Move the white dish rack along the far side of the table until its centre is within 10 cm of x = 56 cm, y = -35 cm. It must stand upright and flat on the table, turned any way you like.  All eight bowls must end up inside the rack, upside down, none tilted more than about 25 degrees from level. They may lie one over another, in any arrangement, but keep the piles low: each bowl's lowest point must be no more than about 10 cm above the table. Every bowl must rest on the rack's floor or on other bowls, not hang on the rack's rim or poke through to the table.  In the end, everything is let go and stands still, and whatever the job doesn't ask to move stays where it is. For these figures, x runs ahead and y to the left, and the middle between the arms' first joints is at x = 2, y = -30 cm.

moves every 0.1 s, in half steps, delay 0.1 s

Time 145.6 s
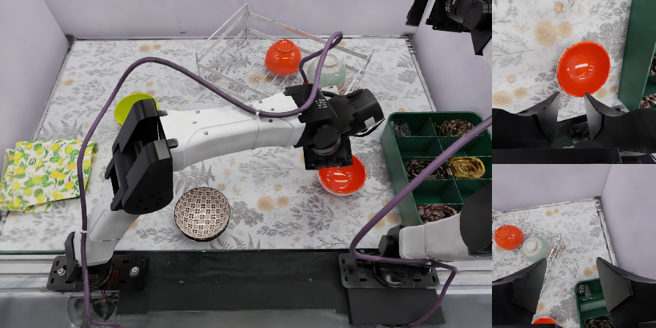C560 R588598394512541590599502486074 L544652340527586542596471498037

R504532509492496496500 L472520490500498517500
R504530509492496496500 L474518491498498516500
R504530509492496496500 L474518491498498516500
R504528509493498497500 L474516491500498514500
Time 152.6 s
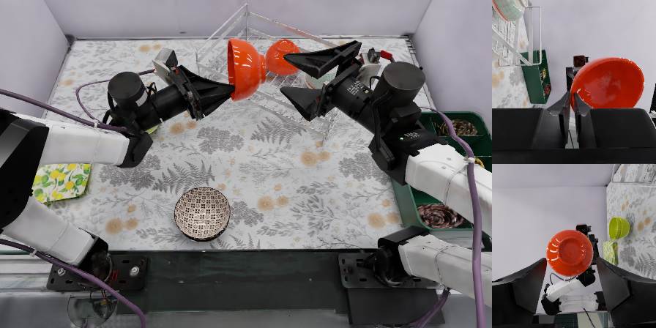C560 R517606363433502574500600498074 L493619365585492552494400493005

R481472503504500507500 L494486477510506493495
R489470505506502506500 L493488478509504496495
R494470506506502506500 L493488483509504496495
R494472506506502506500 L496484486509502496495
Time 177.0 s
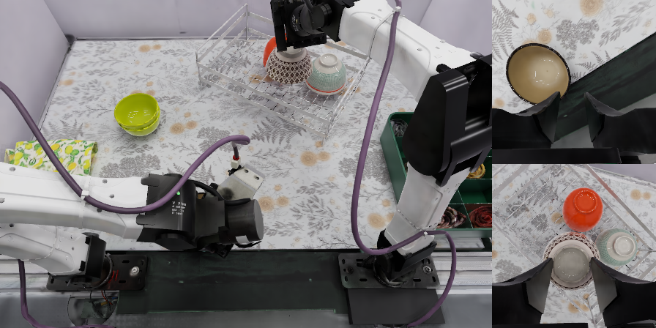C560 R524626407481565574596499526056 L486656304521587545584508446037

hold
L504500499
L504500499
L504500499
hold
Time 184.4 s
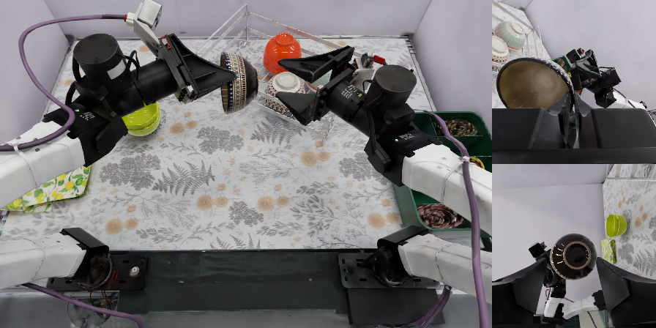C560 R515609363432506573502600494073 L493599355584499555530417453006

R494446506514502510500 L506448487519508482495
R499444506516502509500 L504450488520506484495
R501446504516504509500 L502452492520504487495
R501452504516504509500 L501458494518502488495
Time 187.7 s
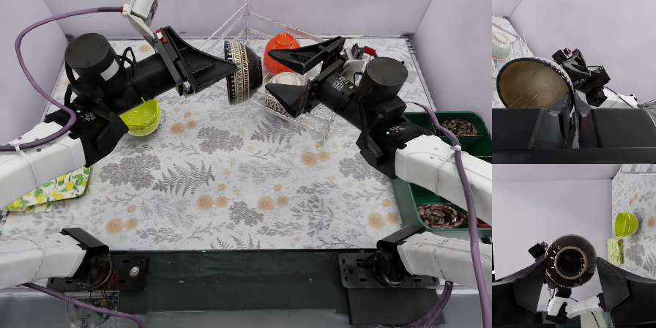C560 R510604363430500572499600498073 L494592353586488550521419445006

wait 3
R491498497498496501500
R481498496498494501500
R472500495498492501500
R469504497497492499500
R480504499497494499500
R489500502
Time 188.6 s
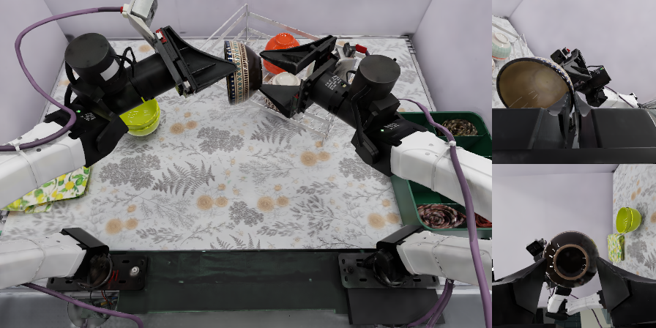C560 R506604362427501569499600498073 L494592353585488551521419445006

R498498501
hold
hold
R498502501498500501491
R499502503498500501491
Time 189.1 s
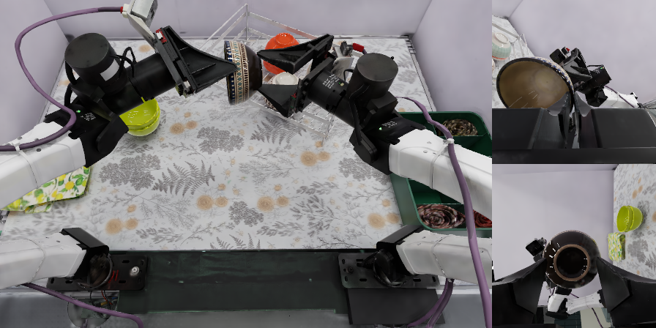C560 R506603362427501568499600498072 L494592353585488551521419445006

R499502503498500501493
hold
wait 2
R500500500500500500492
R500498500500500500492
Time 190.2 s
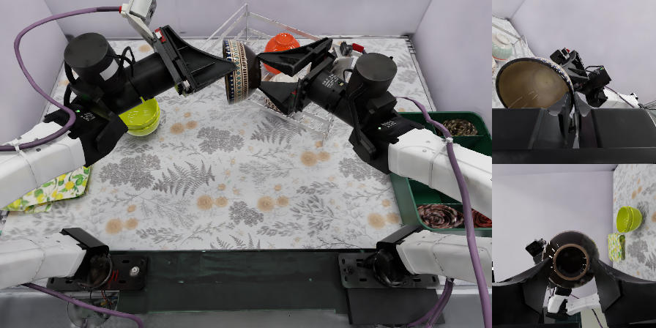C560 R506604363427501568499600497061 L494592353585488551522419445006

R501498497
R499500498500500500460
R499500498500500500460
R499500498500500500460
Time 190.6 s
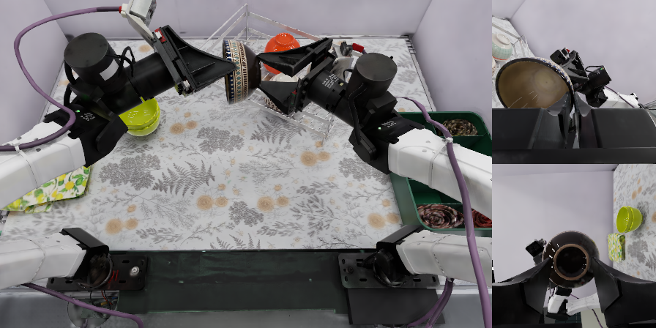C560 R506603363427501568499600497059 L494592353585488551522419445006

hold
hold
R501500497500500500460
R501500497500500500460
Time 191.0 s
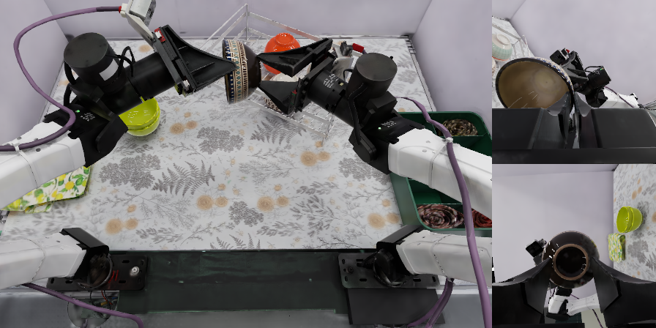C560 R506603363427501569499600497058 L494592353585488551522419445006

R499500498500500500460 L502500499500500500529
L500500500500500500529
L500502500500500500525
R503490501 L501516502494500502500
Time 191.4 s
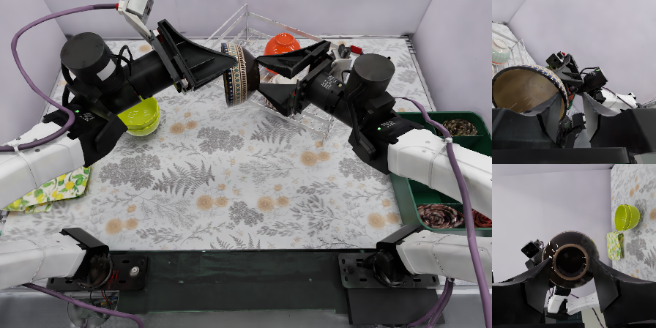C560 R505605363427503568500600495058 L494590353585485551520421442033

R503490501 L502516503492500503500
R503490501 L502516503492500503500
R503490501 L502516503495500503500
R503490501 L487514499495500503500
R503490501 L473512496495500503500
R517492503 L443518497494498513500
R529492504 L418528500494496523500
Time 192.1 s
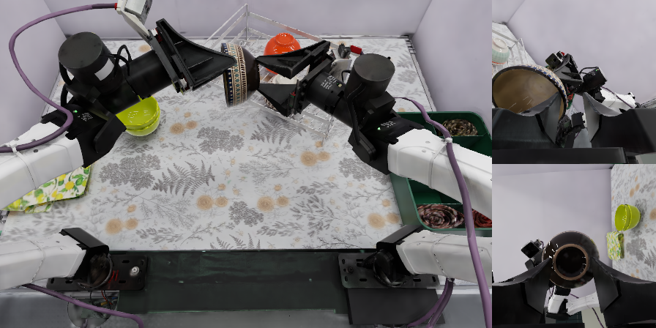C560 R505605363427503568500600495058 L492589353585485551520421443033

R544500519508498480490 L410558512495494547500
R553508532512498461490 L418588521492494568500
R548518543515496439490 L429612531489496584500
R535516544517492428490 L427632532486494591500
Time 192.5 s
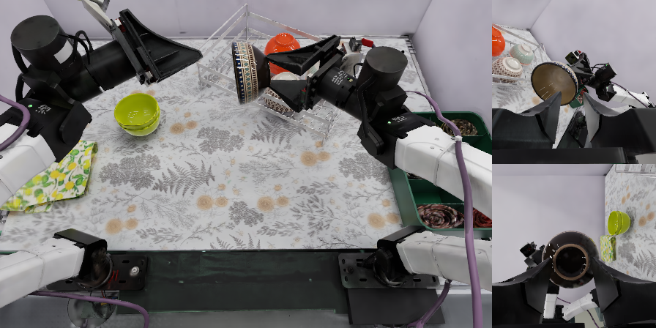C560 R511605366428507569509600499058 L478589356582496557537428442033

R526526545514488421490 L423646532483492596505
R527550547510490414490 L415654528481490597505
R532564548505492410490 L408648528484488598500
R538568546506494409490 L401642528486488598500
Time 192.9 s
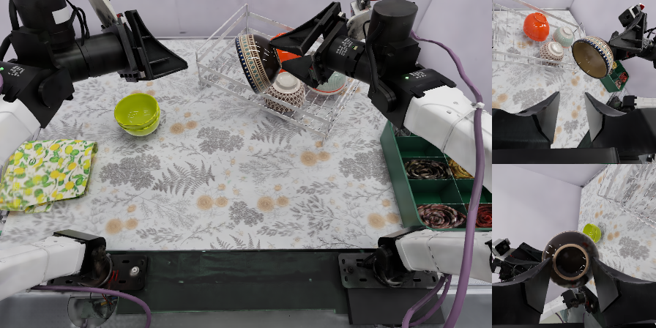C560 R514603374431523568542590512058 L468602363574529561566448445038

R545562549508496408490 L395636527488486597500
R548558550509498410490 L392628529489486599500
R550554549511498408490 L389622529491484598500
R550552549511498408490 L387614530491484598500
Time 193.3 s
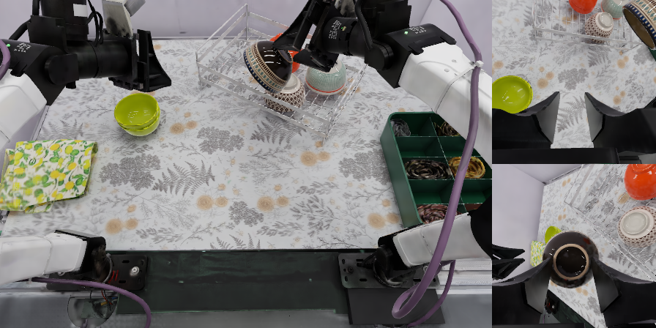C560 R519609383444544570574565518058 L455617369550557565585480452038

R547548545511496408490 L403624524483490589500
R548544547511496408490 L415638521474494580500
R546548558511498413490 L439640510465498559500
R541554569511500416490 L457636497461500543500
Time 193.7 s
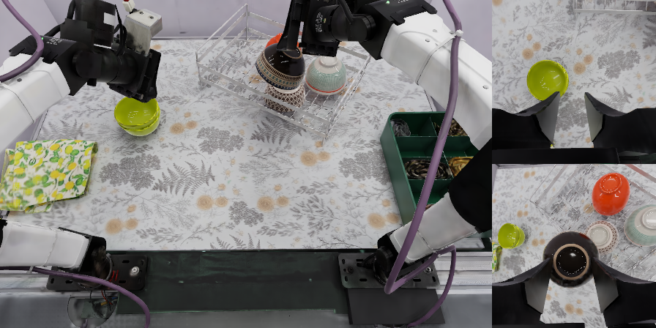C560 R522614390462558572592530525058 L444633376522574564589511456038

R526560574508500437490 L474606486467502527500
R511560574504502456490 L482582481472502519500
R507544558502502474490 L487556477480502513500
R503520548506504487490 L489542476482502509500
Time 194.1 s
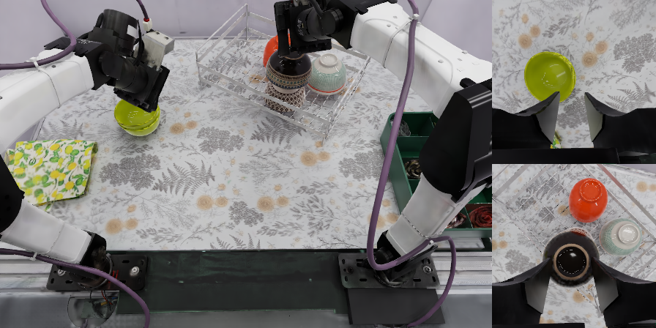C560 R524625400478566572596502527058 L441645377513582555588516455038

R501494533508504494490 L490534475486502507500
R502480525511504498490 L490534475486502507500
R505480521508504497490 L490534475486502507500
R504486517508504497490 L490534475486502507500
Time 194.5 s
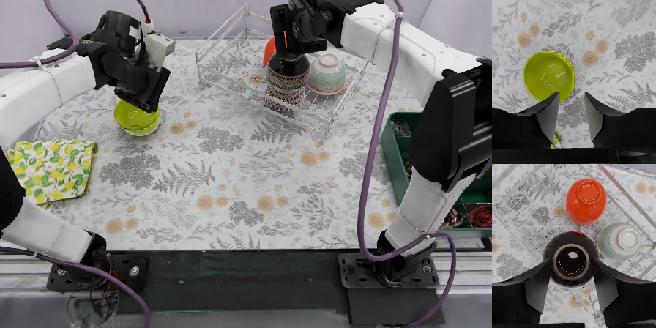C560 R524627403480566572596500527058 L441645378512583555588517455038

R507488514505504497490 L490532475486502507500
R506492513505504497490 L492528477487502506500
R505492511 L494520480491502504500
R506496508 L497510488495502503500
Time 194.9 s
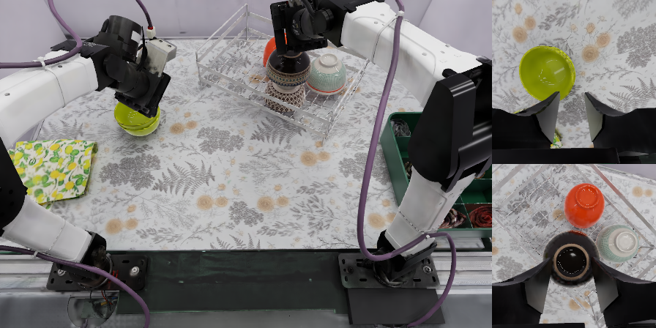C560 R524626404480564574596499527058 L440649375510586551587517454038

R503500505 L499504496
hold
hold
hold
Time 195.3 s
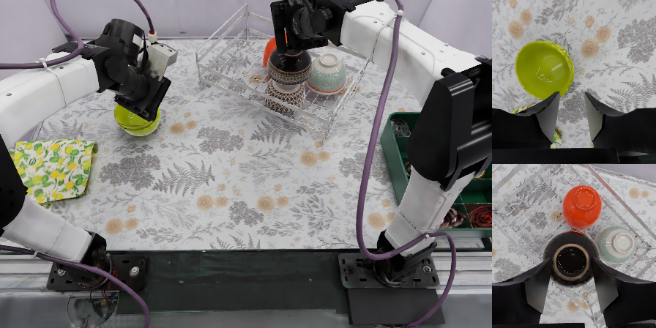C560 R524626405482564574597498526058 L440650374510587549587517453038

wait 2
R500516500 L501514509497498499500
R499534498502498499490 L498532516494498502500
R499564498 L498542523489498502500
R502596492 L499542527491498501500
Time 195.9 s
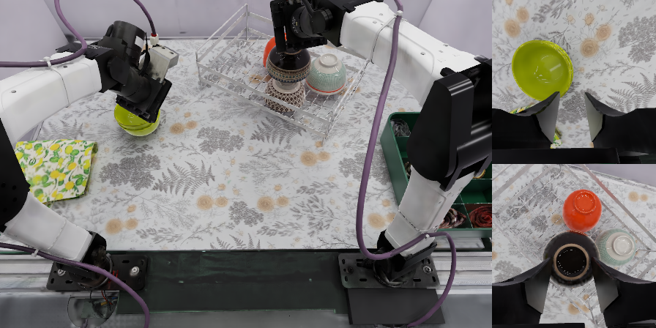C560 R524626406481562576597498526058 L440653374509588546586516452038

R504602488 L500526532496498501500
R502590492 L500506536
R499566498 L502496539506498498500
R497556499 L503494541506498498500
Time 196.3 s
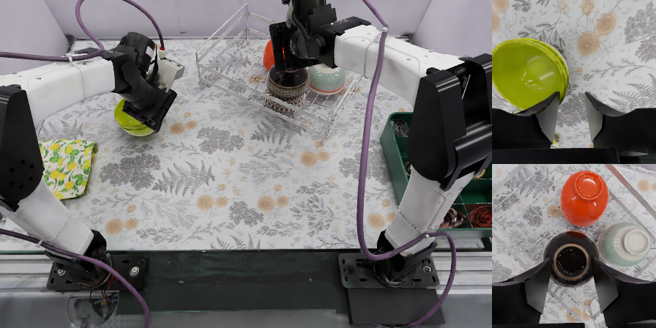C560 R524639405482564575596497526058 L440661374507592538586514451038

R499542496 L502488539508498497488
R502534492 L500482536509498496488
R502528489 L500476532511498498491
R503528486 L501474531511498495500
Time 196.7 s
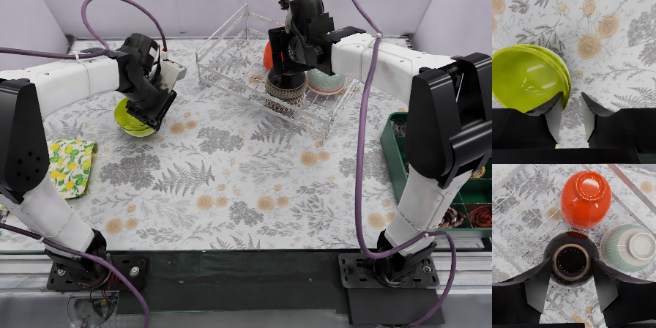C560 R524641407481562576596497526058 L440663375506593536586514451027

R504530485 L503476529509498496500
R504530485 L500476529509498496500
R503526486 L502478525509498496491
R501514490 L498488516506498498491
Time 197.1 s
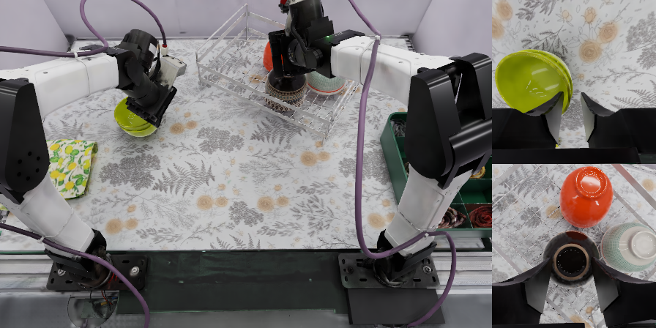C560 R524644406481562576596497526058 L440661377507592539586515451025

R501506494 L497498507502498499493
R502506496
R502504496
R502504496
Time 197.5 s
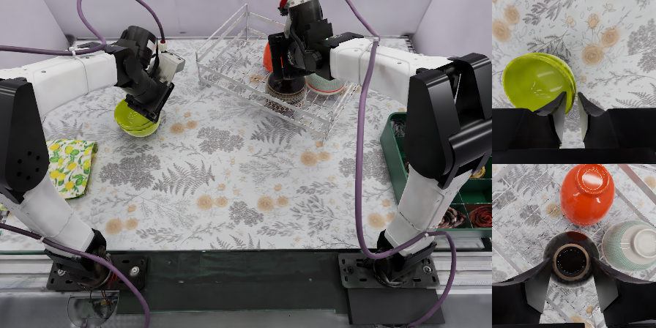C560 R524644406481563576596497526058 L440660379507591541586515452018

R502504496499500498516 L500500500500500500482
R502504496499500498516 L500500500500500500482
R502504496499500498516 L500500500500500500490
R501506494
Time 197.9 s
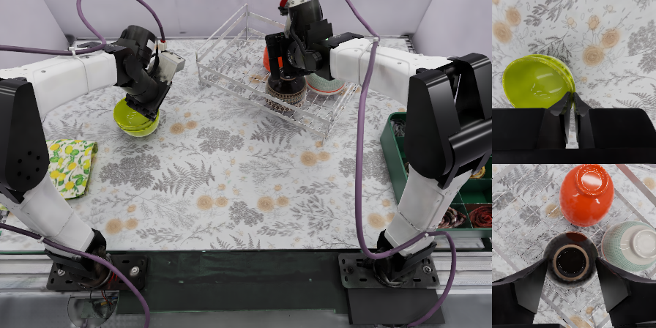C560 R524644406481562576596497526072 L440660379507591541586515452004

R502506492
R502506492
R502506492
R501504494
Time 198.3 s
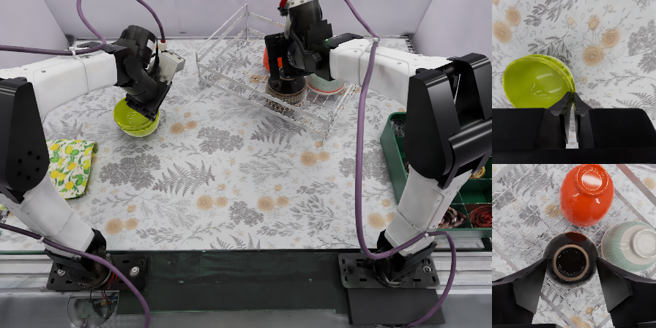C560 R524644406482562576596496526073 L440660379507591541586515452004

R501502494
R502500496
hold
hold
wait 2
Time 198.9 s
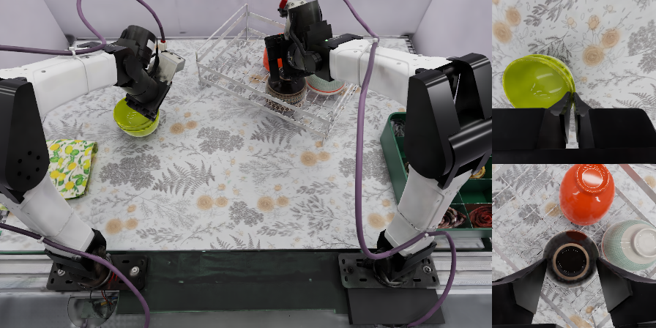C560 R524645405482563576596496526073 L440660379507591541586515452004

hold
hold
hold
R498496501
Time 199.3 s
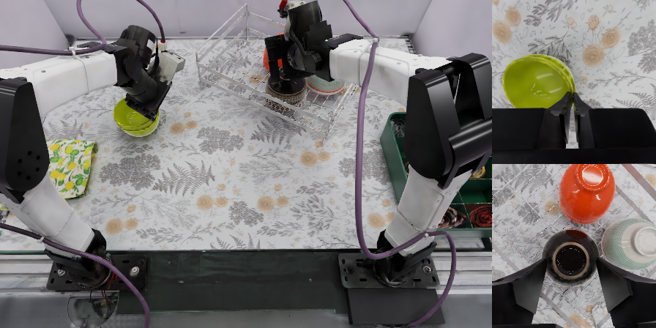C560 R524645405482563575596496526073 L440660379507591541586515452004

R501472497 L500480500506500498496
R501446494 L500460500512500497496
R509398477 L499414503526500492496
R512352468505500504500 L499368503539500490496
R513336455506502520500 L503332501549500484496
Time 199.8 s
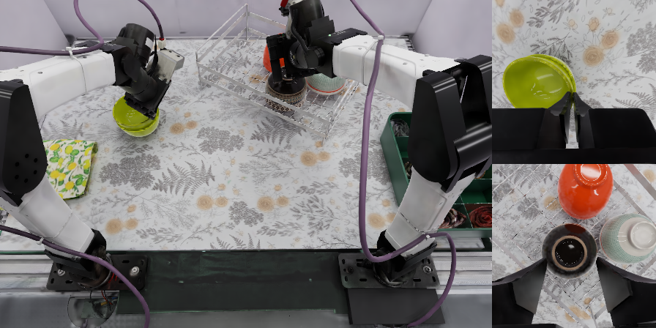C560 R526641402483565574596496526073 L440656379508589545586516452004

R513348443502504535500 L508322497553500482496
R508404440494506552500 L535346481543506464496
R498450446487508567500 L561370469532512447496
R493480454484510576500 L588394455522520432496
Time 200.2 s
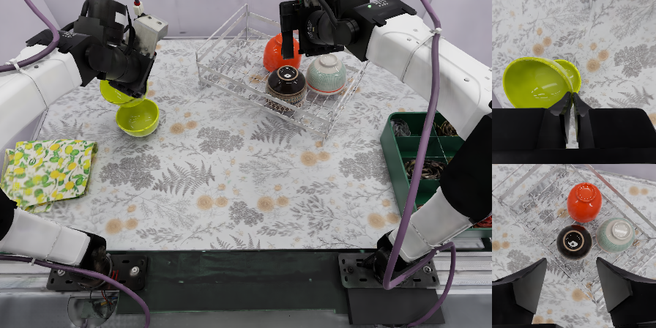C560 R528617394474558577596508526073 L442633378516575564588518457004

R487494456481510580500 L602410448516524424496
R477480462488508585500 L609420444514526421496
R473462467493510589500 L614428440512528417496
R473452470496510592500 L618424442514530416496
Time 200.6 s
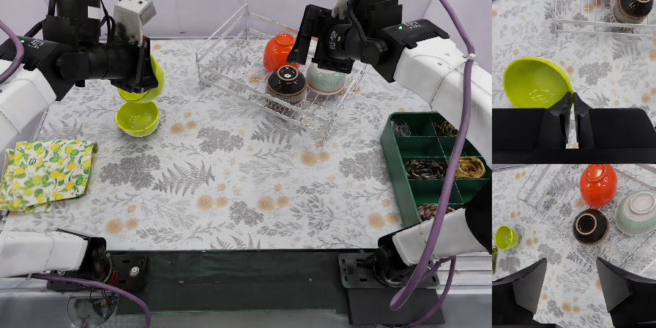C560 R529618384461555574590541517073 L453621371543560567587491451004

R474446472499508592500 L621414443515530415496
R475444473499508592500 L624406441519532413496
R478442474498508590500 L623398439520532412496
R479438473498508590500 L619394440523532412496
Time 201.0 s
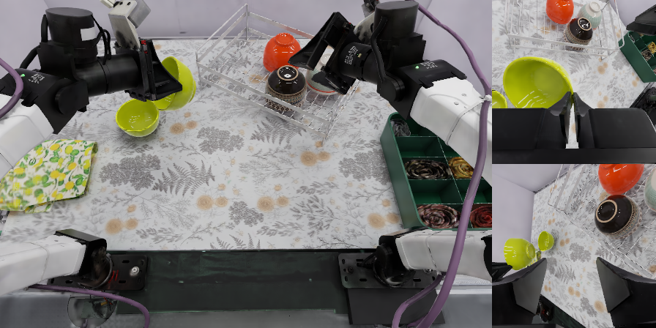C560 R528616377448540576569572509073 L469614363568538563573461444004

R483436471500508589500 L614386440523530412496
R487436470500508589500 L602386444525528418496
R490434471501508591500 L587388446525524423496
R475432471499504588500 L560400457525516437496
